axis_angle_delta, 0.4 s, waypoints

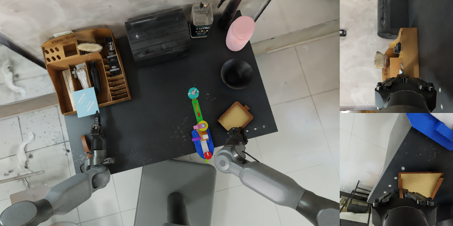R 529 -212 31, 46 -36 -81, 62 79 0, 10. L 508 453 58, 98 19 -7, -7 -2 -100, 4. Camera 421 114 1150, 12 1 -99, 14 -99 1

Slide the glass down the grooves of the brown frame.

right position: 0.0 0.0 -0.5; rotation: -0.54 0.37 0.76 0.1; gripper: 0.0
left position: 0.0 0.0 0.0; rotation: -0.64 -0.73 -0.25 0.2; gripper: 0.0
